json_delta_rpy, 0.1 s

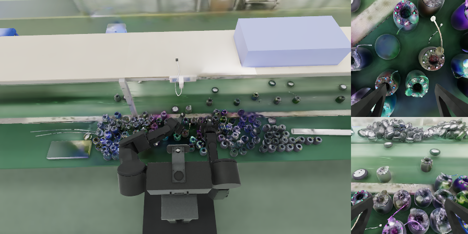R 462 -209 139, 93 3 -36, 2 -100 -3, 99. L 421 -6 106, 25 -17 -95, -61 -79 -2, 67. Camera -195 6 1341, 50 0 -87, -3 -100 -2

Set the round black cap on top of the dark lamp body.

{"right": {"position": {"x": 9.2, "y": 12.4, "z": -2.8}, "rotation": {"roll": -0.3, "pitch": 1.9, "yaw": 1.1}}, "left": {"position": {"x": 3.7, "y": 11.0, "z": 3.0}, "rotation": {"roll": -1.5, "pitch": -1.4, "yaw": 3.4}, "grip": 0.68}}
